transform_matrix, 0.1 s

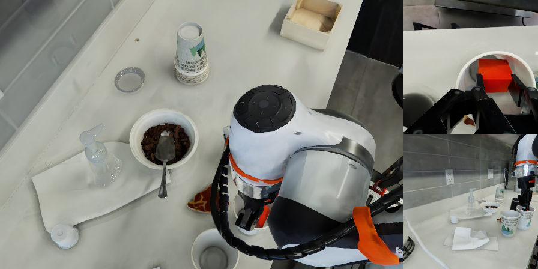R 268 31 106, -12 -2 -99, -13 99 -1, 36. Camera 242 255 789, 27 -38 -88, -81 -58 0
matrix: -0.984 -0.131 -0.118 0.268 -0.129 0.991 -0.022 0.031 0.120 -0.007 -0.993 0.106; gripper: 0.036

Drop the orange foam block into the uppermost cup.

matrix: -0.986 -0.130 -0.104 0.275 -0.130 0.991 -0.010 0.031 0.104 0.004 -0.995 0.092; gripper: 0.020
